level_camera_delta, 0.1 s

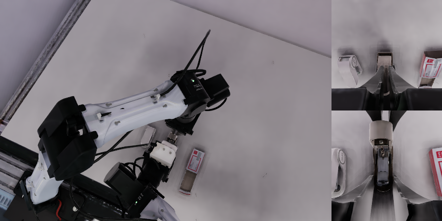R 5 740 112, 43 41 80, 88 -1 -47, 27. L 40 699 171, 1 100 8, 87 3 -48, 3. Camera 759, 1 95 31, 100 -1 0

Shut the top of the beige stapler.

R500500500500500500474 L482497471490499503499
